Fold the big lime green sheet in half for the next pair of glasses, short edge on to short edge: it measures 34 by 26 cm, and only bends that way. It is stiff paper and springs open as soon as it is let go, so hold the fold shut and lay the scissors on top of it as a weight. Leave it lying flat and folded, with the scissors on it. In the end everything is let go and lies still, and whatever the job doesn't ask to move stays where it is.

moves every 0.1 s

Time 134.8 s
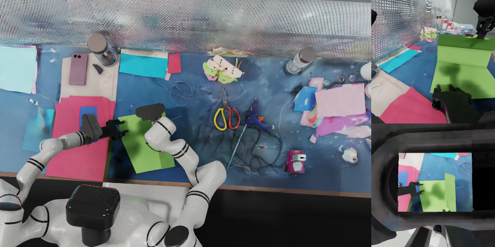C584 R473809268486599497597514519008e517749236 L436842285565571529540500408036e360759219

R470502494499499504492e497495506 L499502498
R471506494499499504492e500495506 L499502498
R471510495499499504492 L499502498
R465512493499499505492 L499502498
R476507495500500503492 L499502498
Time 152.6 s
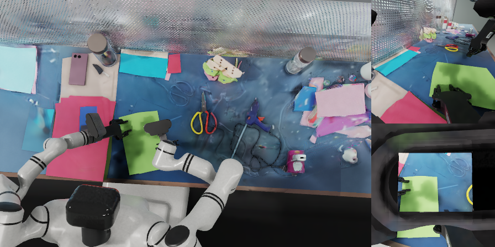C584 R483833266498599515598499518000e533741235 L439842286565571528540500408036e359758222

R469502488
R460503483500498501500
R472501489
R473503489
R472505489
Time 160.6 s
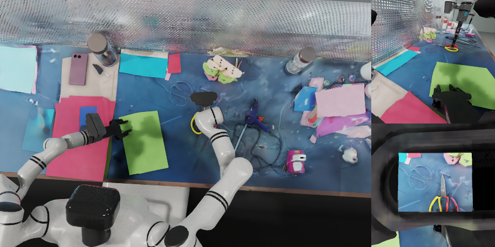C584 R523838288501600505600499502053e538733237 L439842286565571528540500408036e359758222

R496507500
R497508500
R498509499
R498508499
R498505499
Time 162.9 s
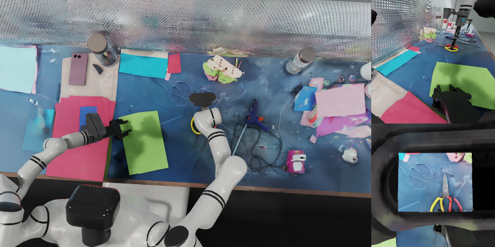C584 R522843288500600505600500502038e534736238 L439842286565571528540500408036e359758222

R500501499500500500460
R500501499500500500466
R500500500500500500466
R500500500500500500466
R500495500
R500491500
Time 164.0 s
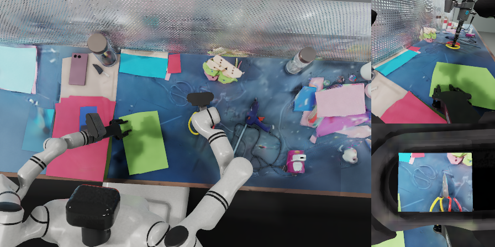C584 R520836287500600505600500503034e538733237 L439842286565571528540500408036e359758222

R502498501
R502498501
R502498501
R501499501
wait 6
R491499496500499500490
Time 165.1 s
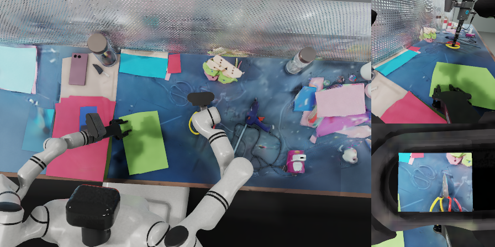C584 R520836287500600505600500503034e538732237 L439842286565571528540500408036e359758222

R482498491500498500490
R473499485499496500490
R471500482499496500490
R480501488
R479501488500497500490
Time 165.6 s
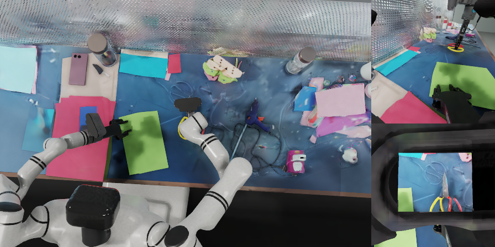C584 R508835282500600505600500506034e538734237 L439842286565571528540500408036e359758222

R474500485500498499490
R470500484499496501490
R473500486499496500490
R471500484500497499490
R470500485500496500490e489511500
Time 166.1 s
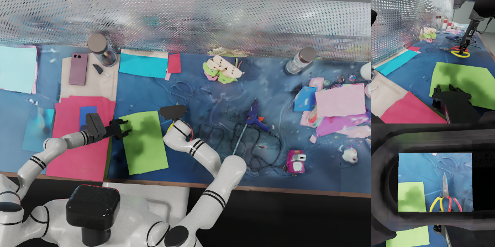C584 R496834275500600505600500509034e535736238 L439842286565571528540500408036e359758222

R471501485500495501490e487512500
R469501484500497500490
R471502484499497500490
R471501485499496500490
R469501484500496500490
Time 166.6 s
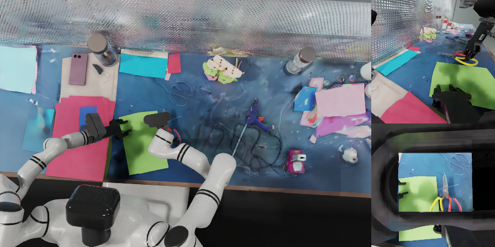C584 R481834268500600505599499514034e527740239 L439842286565571528540500408036e359758222

R470501485500496501490
R471502485500496501490
R470503484500496500490
R470503484499496500490
R473503486
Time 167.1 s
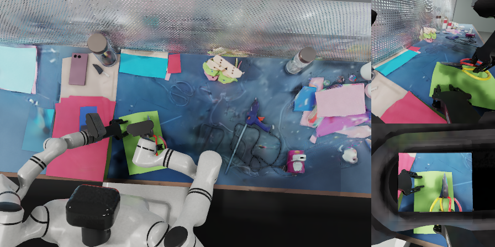C584 R468835261499600505598500519034e519744240 L439842286565571528540500408036e359758222

R477504487
R479504488
R484506490
R488508493
R489507493
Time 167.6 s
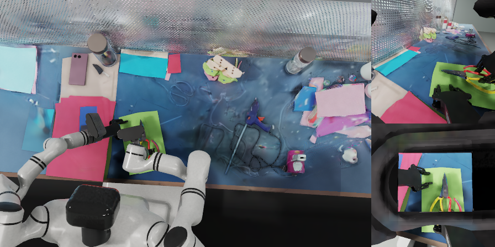C584 R460838256499600505598500519034e511747240 L439842286565571528540500408036e359758222

R491505495
R495506497
R498507499e498495505
R499508499e499494506
R500505500
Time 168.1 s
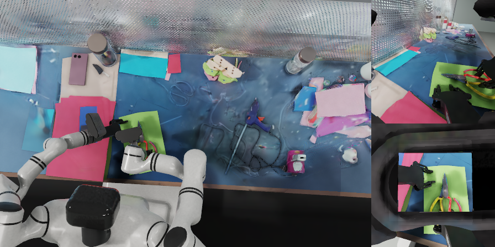C584 R458841255499600505598500520034e509746241 L439842286565571528540500408036e359758222

R501505500
R500505499
R500504498
R499502498e500497503
R499501498e500497503
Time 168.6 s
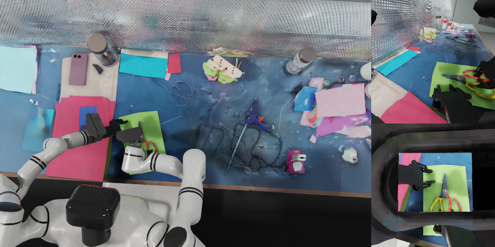C584 R458842255499600505598500520034e509746241 L439842286565571528540500408036e359758222

hold
hold
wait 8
R500500500500500500516
R500500500500500500516
R500499500500500500514
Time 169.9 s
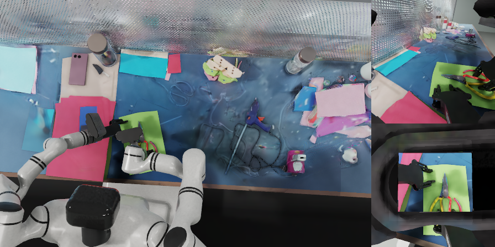C584 R458842255499600505598500520047e509745242 L439842286565571528540500408036e359758222

L499500499
R500495500 L499497499
R500492500e502490508 L499495499
R500486501e503487511 L499491500
R501482502 L499487500
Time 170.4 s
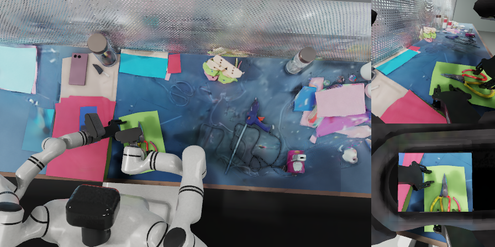C584 R458838255499600505598500520049e510742245 L438840285564572528540500408036e357757222

R506473505 L494479499
R512465508 L489474496
R521470514 L485475495
R525479515 L484480495
R524485514 L486484495
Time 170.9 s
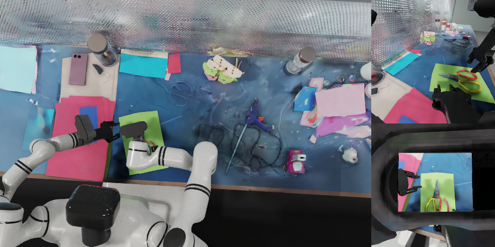C584 R465825259499600505598500520049e517735248 L432830282564572527539500408036e349753218

R519488511 L490487496
R511494506 L496491499
R510496505 L497492499
R509496505 L497491499
R510496507 L496492499
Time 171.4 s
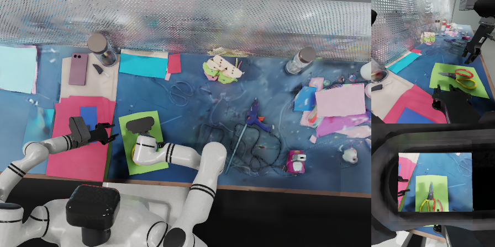C584 R471823262500600505598499520049e522732248 L429828280564572527540500408036e346751216

R507497505 L498493499
R506498504 L499493499
R505498504 L499492500
R506498504 L498492500
R506497504 L498493500
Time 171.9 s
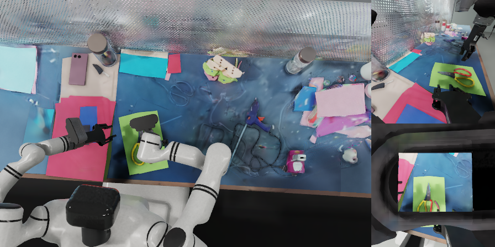C584 R474822265499600505598500520049e525731247 L426826279564572527540500408036e344749214

R504498503 L500495500
R501499502 L502495502
L504495502
L504495502
L503495502
L503496502
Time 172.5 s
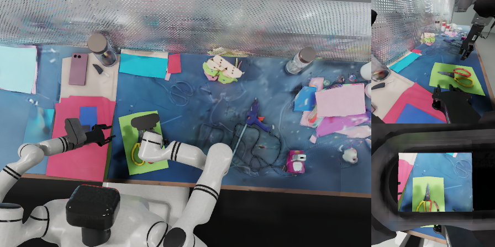C584 R475821265499600505598500520049e526730247 L426825278564572528540500408036e344749214

L502497502
L502498501
L501498501
hold
hold
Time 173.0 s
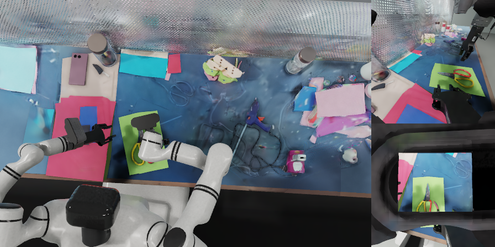C584 R475821265499600505598500520049e526730247 L426825279564571528540500408036e344749214

hold
hold
hold
hold
hold
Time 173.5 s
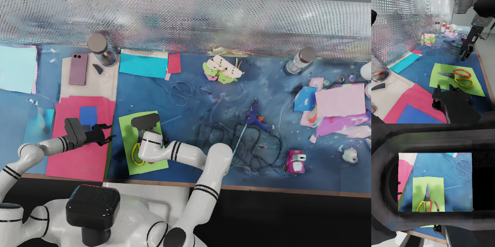C584 R475821265499600505598500520049e526730247 L426825279564571528540500408036e344749213

hold
hold
hold
hold
hold
